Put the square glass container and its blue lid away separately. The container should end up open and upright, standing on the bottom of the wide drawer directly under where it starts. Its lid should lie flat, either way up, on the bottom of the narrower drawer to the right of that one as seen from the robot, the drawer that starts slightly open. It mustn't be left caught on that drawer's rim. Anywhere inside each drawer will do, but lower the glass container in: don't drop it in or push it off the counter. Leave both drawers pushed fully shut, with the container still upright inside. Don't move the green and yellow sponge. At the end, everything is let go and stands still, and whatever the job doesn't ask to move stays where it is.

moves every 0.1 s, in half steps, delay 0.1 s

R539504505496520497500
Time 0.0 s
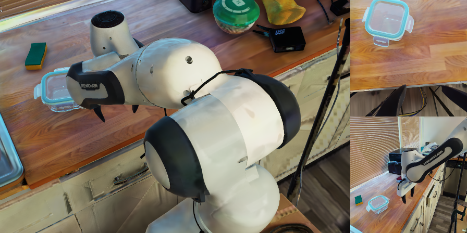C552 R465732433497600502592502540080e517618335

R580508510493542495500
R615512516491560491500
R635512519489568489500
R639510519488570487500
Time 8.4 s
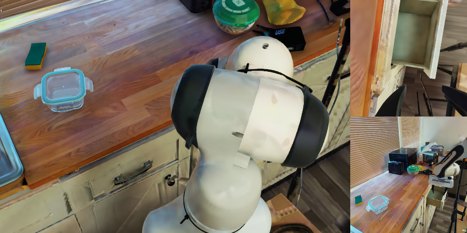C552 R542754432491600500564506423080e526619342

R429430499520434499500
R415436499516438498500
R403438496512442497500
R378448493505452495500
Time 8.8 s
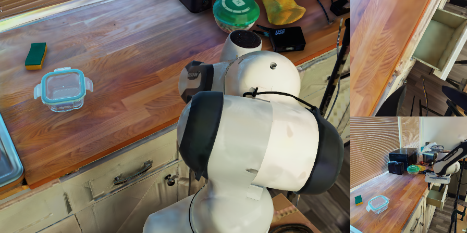C552 R531743437489599509584514448080e528619332

R360458493499458492500
R348470491495464491500
R344478491493470491500
R342480498493474491495
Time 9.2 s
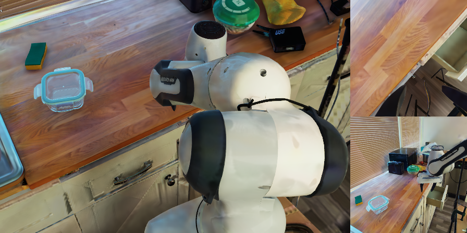C552 R509737438489599509594513470080e529619328

R343480502493476491495
R346486507491478489500
R344490512491478489500
R345492516488478487500
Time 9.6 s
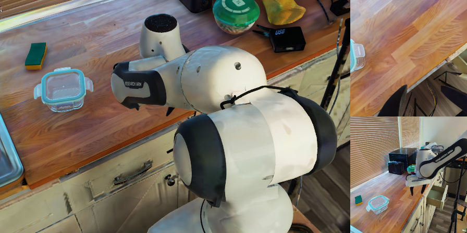C552 R484733438490599508598511486075e526619332

R343494518488478487500
R341494520490480487500
R341496520490480487500
R342506526490480487500
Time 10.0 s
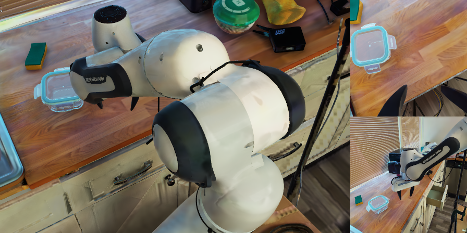C552 R460730439493600505600507501075e518618342

R343516530490480487500
R346536542492480487500
R349552547492480487500
R398546541492488487500
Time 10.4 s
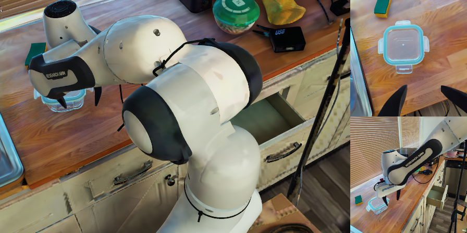C552 R435731442495600503599504515075e506620354

R446536533493494489500
R487518524495500491500
R510502515497502492500
R517494508499502492500
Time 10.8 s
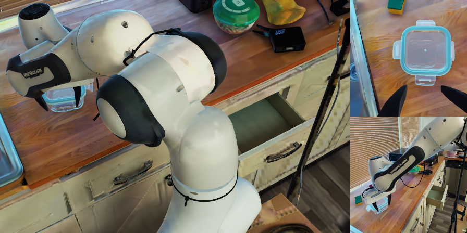C552 R423737445497600501598503520075e497624363

R519494506499502492500
R519496506499502494500
R515498506
R511500505
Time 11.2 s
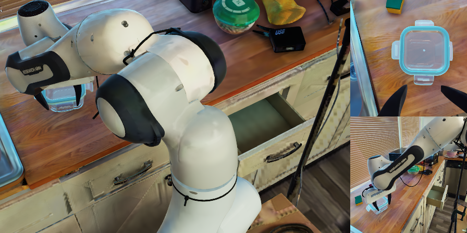C552 R424736446499600499598502520075e497624364

R506500503
hold
hold
hold
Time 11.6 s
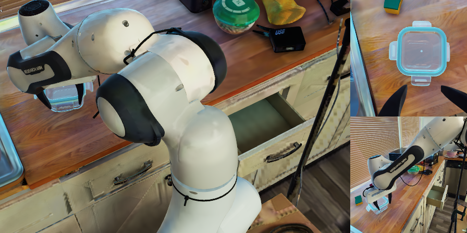C552 R425736446500600500598500520075e497624364

hold
R496514501500502500495
R492526503500502500495
R493536505500502500495
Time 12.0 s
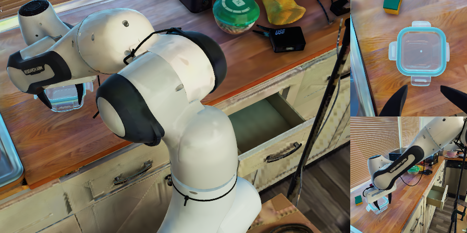C552 R425736446500600500598500519072e496624364

R491546507
R489548509
R487548512
R489536511502500502495
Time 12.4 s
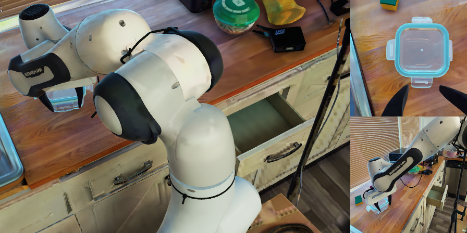C552 R425740446501600499598499519069e495625365

R491526509502500502495
R491516509
R491512509
R491510509
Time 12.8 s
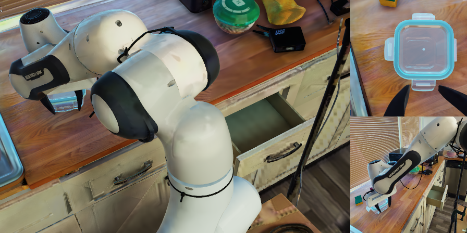C552 R425743446501600499598499519064e494626367

R493510507
R495510505502500500495
R496506502502500500495
R498502502500500500491
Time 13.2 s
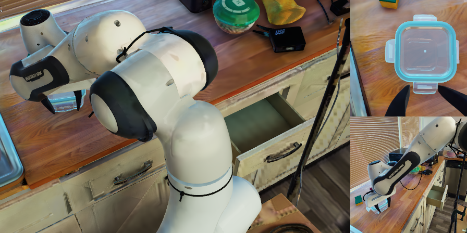C552 R424744447501600500598499519061e494626367

R498500500500500500494
R498498500500500500490
R498496500500500500493
R498498498500500500488
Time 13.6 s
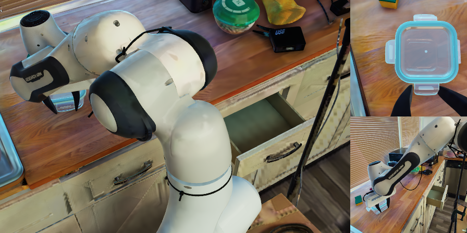C552 R424744448501600500598499519050e493627367

R500498498500500500488
R500498498500500500488
R500498498500500500494
R500498498500500500494
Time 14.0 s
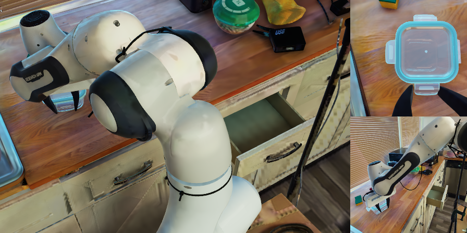C552 R424744448501600500598499519049e493627367

R500498498500500500494
R499476496500500500504
R501452496
R505402491
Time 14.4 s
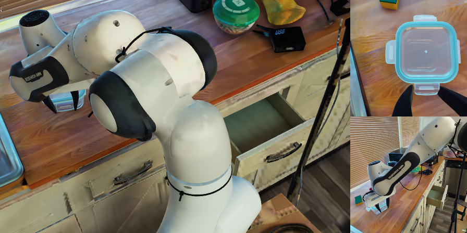C552 R424744448500600501598500519049e494626367

R512358484
R519324477
R523308473
R554326465498494500500
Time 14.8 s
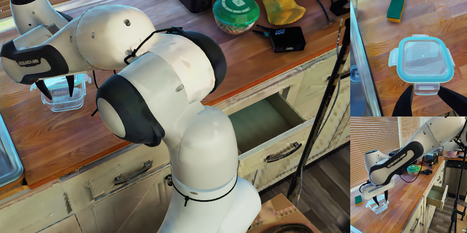C552 R424726448501600501598499518049e498624362

R582350459496490501500
R625408456494482501500
R660454456492476501500
R684492453490472501500
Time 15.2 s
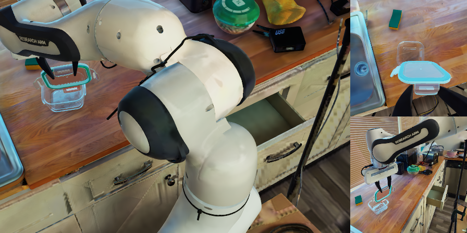C552 R434704445502600501598498521049e507620352

R691510446490470501500
R690514438490470503500
R687510436492470503500
R686510438494468503500
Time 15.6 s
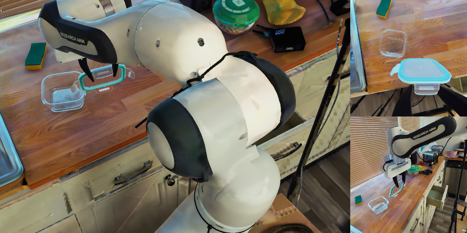C552 R460704442503600496595499532049e518618342

R684510441494468503500
R683514447494470503500
R679520451494474503500
R677526462496480502500
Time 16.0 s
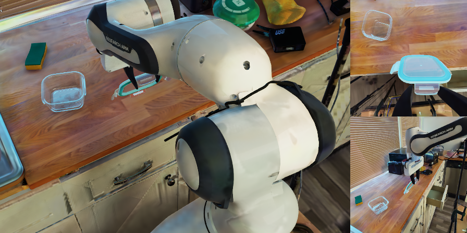C552 R488706437504600494590499543049e528619331

R673530468496486502500
R670534475496490501500
R667538483496492501500
R664540489498492500500
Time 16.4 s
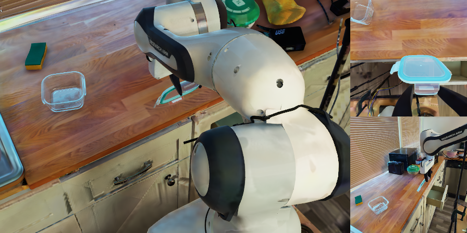C552 R515710436506599491589499546049e533621325

R661542496498490500500
R661544500498490500500
R662548504498492498500
R662550510496492499500
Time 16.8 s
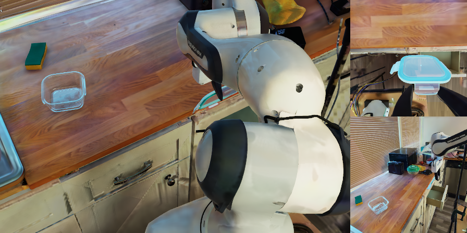C552 R541715435507599490589498546049e534621324

R665548513496492497500
R665554517495492495500
R664562522493492495500
R638596521493492493500
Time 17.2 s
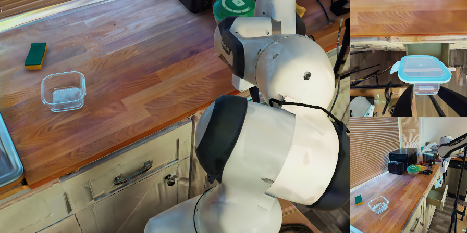C552 R566722436508599490589497546049e533620331

R613626520491492493500
R566604516494494497500
R532570512494494499500
R509532511496494502500
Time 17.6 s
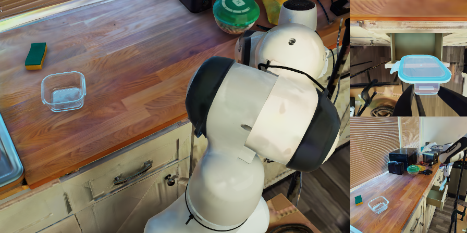C552 R582736437513598487588494547049e530619346

R497506510501494506500
R493496507503496508500
R490496503503496510500
R492498499503496508500
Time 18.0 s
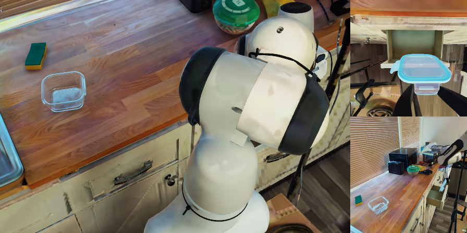C552 R584739439514598486588494548049e529620352

R496500497501496506500
R497500494
R499498494
R498498496
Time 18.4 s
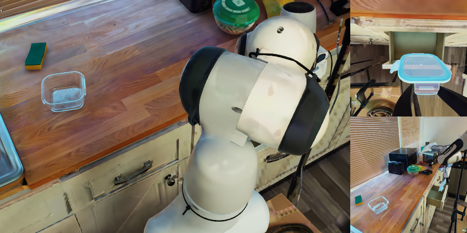C552 R583739439512598487587496549049e529620352

R498498496
R496498497
R496500497
R496500497
R496502497
R496502497
R498502498
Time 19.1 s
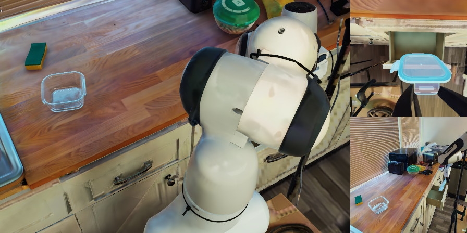C552 R583738439512598487587496549049e529620351

hold
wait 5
R492538519503500506500
R484578536505500511500
R478602563511498511500
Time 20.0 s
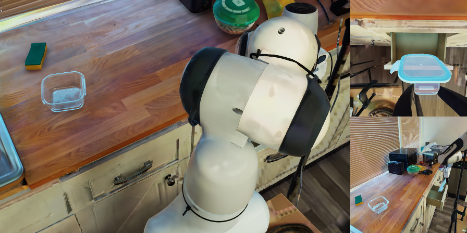C552 R581740439508599488587499549049e528620353

R482614581513498504500
R481614593514498500500
R478608599516498500500
R491604586514500498500
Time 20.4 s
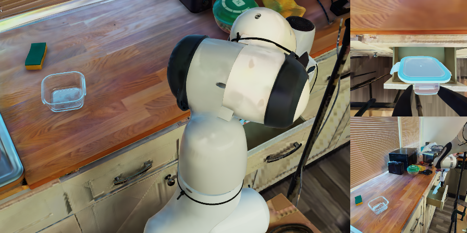C552 R573753450497600499587503549049e524623365

R505602570512500498500
R530596527505500495500
R547590492499500492500
R552590477495500491500
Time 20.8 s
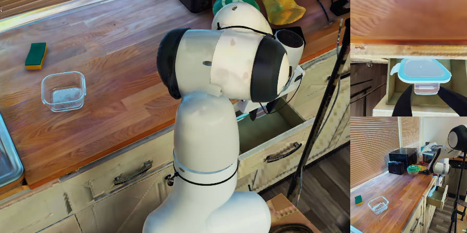C552 R569766457494600505587502550049e520629379

R547592474495500491500
R536602485495500491500
R527614493495500491500
R524612499493500489500
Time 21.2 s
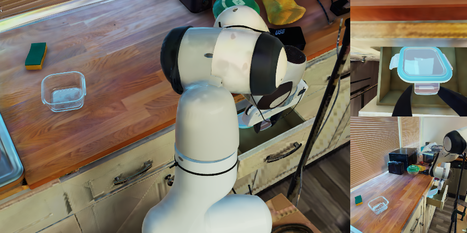C552 R573777453495600504587502549049e522633386

R525606503493498489500
R527592507493498491500
R527580507495498491500
R527558507497500492500
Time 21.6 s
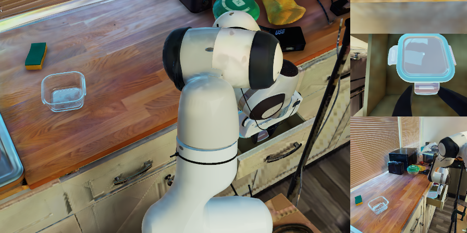C552 R573790452497600501587502549049e522640394

R527540507499500492500
R525526507499500494500
R523520507499498494500
R521518505
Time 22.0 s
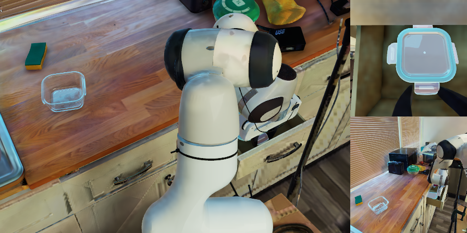C552 R573793452498600500587502549049e523643397

R519520504
R518520502
R514518502
R510512501
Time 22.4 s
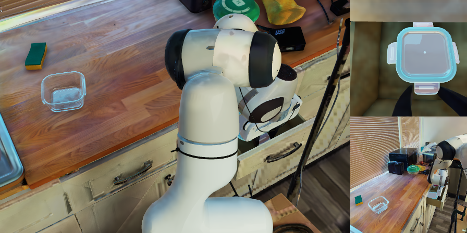C552 R575795452499600500587501550049e523644398

R504504501
hold
R498494500
R498492500
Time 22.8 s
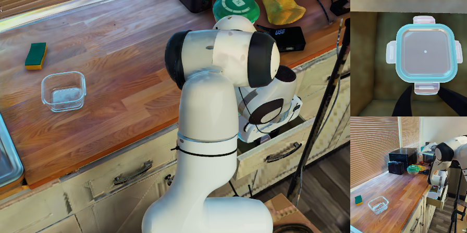C552 R576796453501600499587500550049e523646400

R498494498
R498494498
R498494498
R496494499
R496494499
R496494499
R498494496
R498496496
R497498494
R497498492
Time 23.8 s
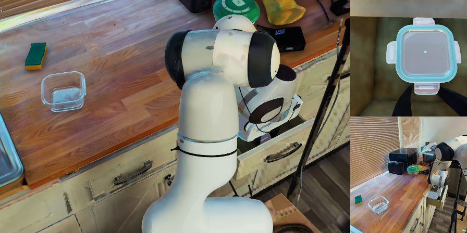C552 R576796453501600500587499550049e523646400

R497500492
R497500492
R497500494
hold
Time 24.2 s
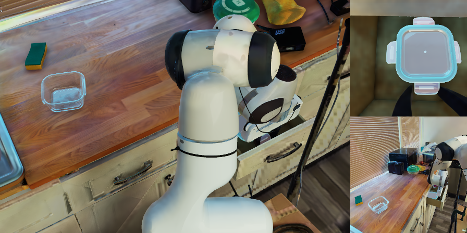C552 R576796453500600500587500550049e523646400

hold
hold
hold
R500500502500500500519
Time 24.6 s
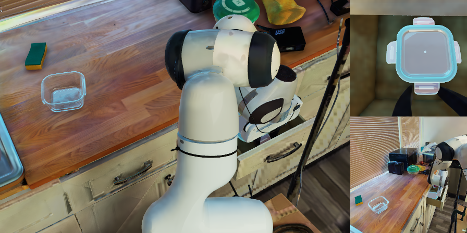C552 R576796452500600500587500550049e523645399

R500500502500500500519
R500500502500500500512
hold
hold
